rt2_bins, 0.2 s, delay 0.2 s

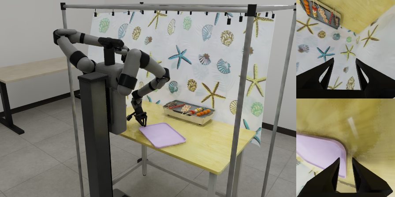R 297 18 18, 3 -39 -92, 42 84 -34, 33. L 308 112 465, 75 13 -65, -35 91 -23, 60. Camera -1026 -1118 858, 72 60 -34, 64 -77 0

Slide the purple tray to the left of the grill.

0 128 128 128 128 128 128 255 128 128 128 128 128 128 84
